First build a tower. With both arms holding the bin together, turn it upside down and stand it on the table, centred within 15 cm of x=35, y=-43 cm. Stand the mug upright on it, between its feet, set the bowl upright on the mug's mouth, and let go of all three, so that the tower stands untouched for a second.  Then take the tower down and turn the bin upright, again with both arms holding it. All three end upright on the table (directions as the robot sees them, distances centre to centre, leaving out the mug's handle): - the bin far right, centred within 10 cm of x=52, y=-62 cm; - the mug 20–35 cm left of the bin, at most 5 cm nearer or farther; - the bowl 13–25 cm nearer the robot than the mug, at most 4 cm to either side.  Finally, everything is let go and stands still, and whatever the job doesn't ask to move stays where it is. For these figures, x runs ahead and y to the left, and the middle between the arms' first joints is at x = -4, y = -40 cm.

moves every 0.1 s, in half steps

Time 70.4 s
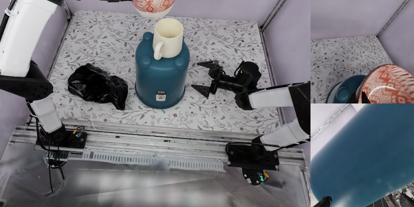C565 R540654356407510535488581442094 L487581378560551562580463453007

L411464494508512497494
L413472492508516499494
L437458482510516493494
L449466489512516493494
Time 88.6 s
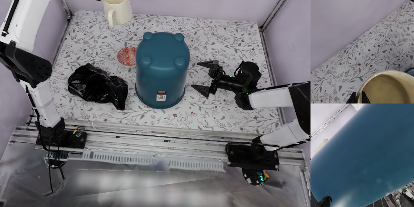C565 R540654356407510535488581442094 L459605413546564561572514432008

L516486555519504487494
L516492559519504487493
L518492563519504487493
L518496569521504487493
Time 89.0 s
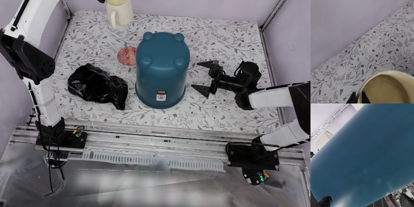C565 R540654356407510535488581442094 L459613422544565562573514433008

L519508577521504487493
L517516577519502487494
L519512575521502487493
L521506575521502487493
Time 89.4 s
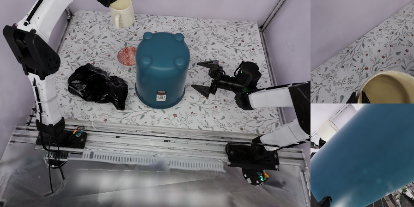C565 R540654356407510535488581442094 L459624431543566562574513434008

L521504573523502486493
L519504573523502486493
L517504573523500486493
L515506573523500486493
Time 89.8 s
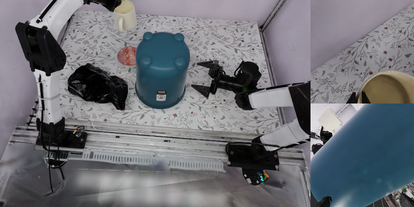C565 R540654356407510535488581442094 L460637441542566562575513435008

L515506571523500486493
L514510567523498486493
L514508567523498486493
L514496559523498486493
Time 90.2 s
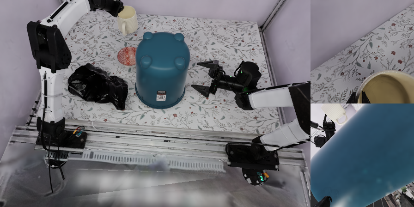C565 R540654356407510535488581442094 L460650448542566563576513436008

L512500555523498488493
L511506551523498488493
L509504542523498488494
L508504536521498489493
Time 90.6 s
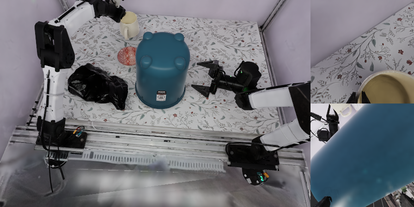C565 R540654356407510535488581442094 L461661452541566563576513437008

L508500528519498489493
L510492527519498489493
L509488521515498491493
L509486517512498493493
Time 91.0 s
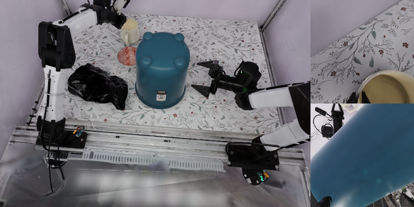C565 R540654356407510535488581442094 L461670451541567562576512436008

L509484511508498493493
L511482509508498493493
L510482507506500494494
L510486505504500496493
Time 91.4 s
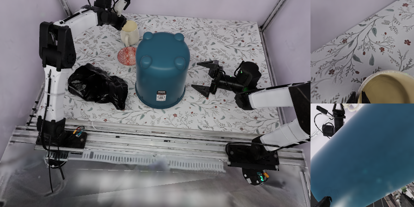C565 R540654356407510535488581442094 L460672451540568561577511437008

L510490503
L510496501502500496493
L508502499500500498493
L508506497498500498493
L508508497
L506508498
L506508500
L506506500
L506506500
L506508500
L506506500
L504506500
L504506500
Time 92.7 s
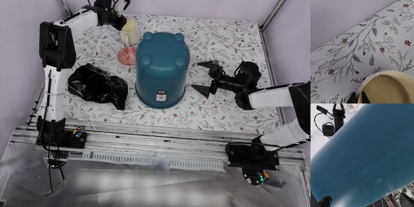C565 R540654356407510535488581442094 L460672451540568561577511437008

L504504500
L504504498
L502504498
L502504498
R498502502502498500500 L500502498500500500523
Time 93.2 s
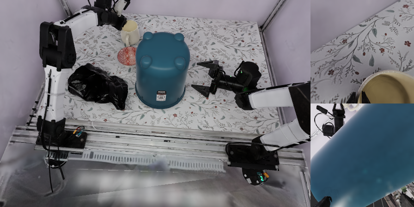C565 R540654356407510535488581442094 L460672451541568561577510437009

R498504504 L498500498500498500523
R496506506504494500500 L492460505508498497520
R494504506506492500500 L489410511520498493500
R495498508508490499500 L482394507520498493500
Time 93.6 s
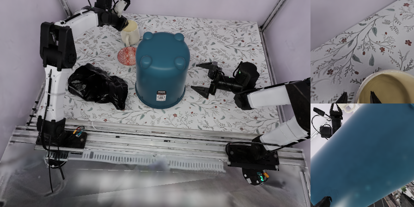C565 R540657356406512533489579440094 L461673451541568561577510437029

R495492510512490501500 L476378504522498493500
R493488512514488501500 L476368494522500493500
R493494510512488501500 L471368488520500493500
R493494510512488501500 L471368478512500495500
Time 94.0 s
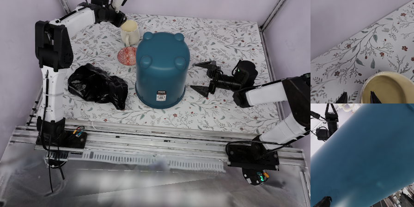C565 R539658357405512530491580441094 L459664451541565564578512438029

R493492510514486501500 L470374468506502496500
R493492510514486501500 L483396419485514487514
R493492512514486501500 L496406378468526474514
R493494510514486501500 L509422335453536461521
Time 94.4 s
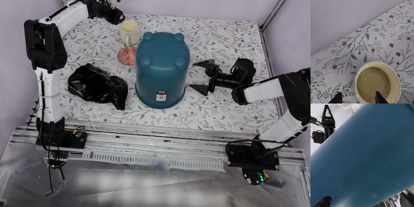C565 R538659359404511527494582443094 L458658444546567558576505435042

R493496508514486501500 L520446306441542452513
R495496508512488501500 L529472292432544446520
R495494508512488501500 L534486289426544443512
R495494508512488501500 L537482291428544439519
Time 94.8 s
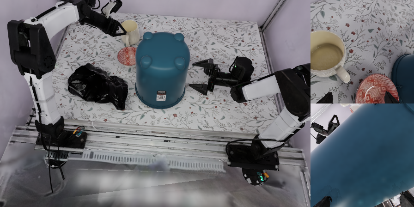C565 R538660360403511523496583444094 L462658415570568522557464426068

R495494508512488501500 L539468295432542434513
R495496508512490501500 L539458297433540432520
R496496506510490501500 L543450301437538430513
R496496506510490501500 L549458320448534433512
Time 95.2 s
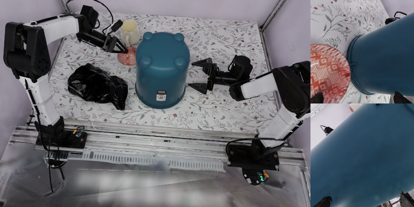C565 R537661361402510520498584446094 L466661388587549488533427440091

R497494508510490501500 L554470338454532437505
R497494508510490501500 L554478380473522452500
R496496506508492501500 L549480421490512463500
R496496504508492501500 L531468460502504474500
